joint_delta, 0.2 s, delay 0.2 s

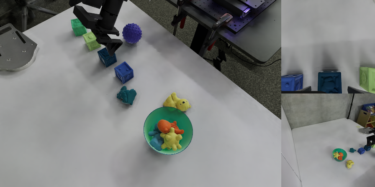R joints -22 148 112 -21 -11 -12, 542 -190 79, 57 -2 -82, -9 -100 -3, 74. Camera 756 258 627, -29 -34 -89, -75 66 -1

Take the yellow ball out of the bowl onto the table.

R500493497499500497501
